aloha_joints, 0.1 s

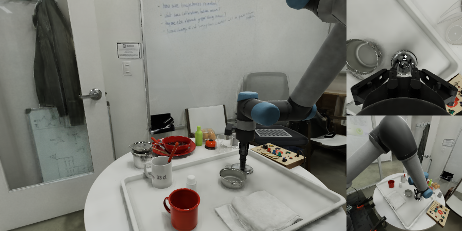R joints -204 -40 97 -148 -90 -61, 635 -136 41, 0 0 -100, 61 -79 0, 34. Camera 135 480 452, 85 -47 -25, -49 -87 -3
[-3.562, -0.692, 1.700, -2.577, -1.569, -1.072, 0.40]

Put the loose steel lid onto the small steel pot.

[-3.561, -0.692, 1.699, -2.577, -1.568, -1.072, 0.00]
